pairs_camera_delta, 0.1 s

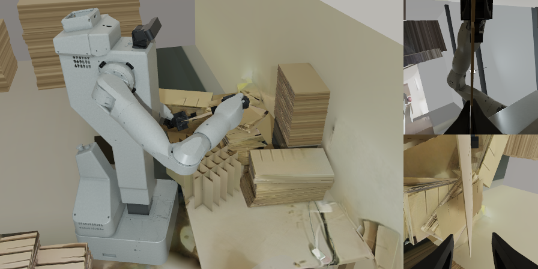R 124 -138 1909, -24 2 97, -28 -96 -5, 39. L -80 -80 2069, 45 -4 -89, -29 -95 -10, 2. Camera 1420, 0 -83 -56

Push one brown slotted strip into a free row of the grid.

R: position x=+0 y=+0 z=+0 rotation rx=+0.0 ry=+0.0 rz=-0.1 grip=-1 | L: position x=-6 y=+0 z=-1 rotation rx=-0.2 ry=+2.9 rz=+0.0 grip=-2
